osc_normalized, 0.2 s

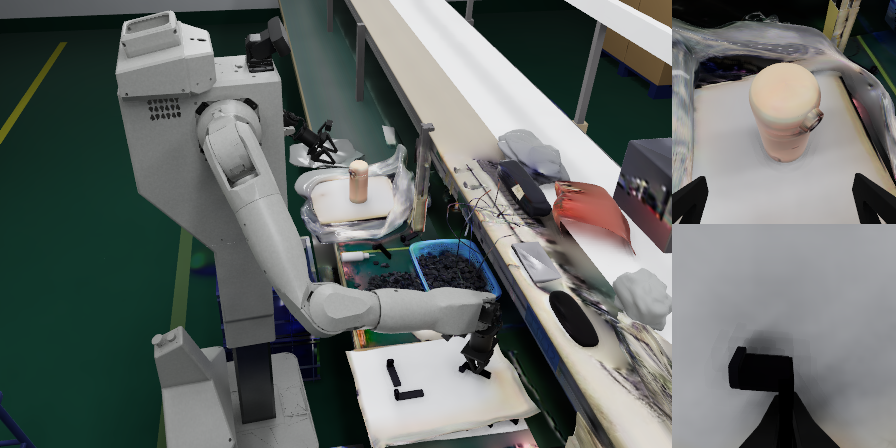R 574 -474 41, -1 -1 -100, 75 67 -1, 6. L 397 465 227, 75 -27 -60, -34 -94 -1, 89. Base. Head -5 64. Camera -70 -1538 1329, 19 80 -56, 97 -23 0

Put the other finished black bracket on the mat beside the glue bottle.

[0.000, 0.000, 0.000, 0.001, -0.001, -0.006, 1.00, 0.000, 0.000, 0.000, 0.000, 0.000, 0.000, -1.00, 0.000, 0.000, 0.000, 0.000, 0.000]
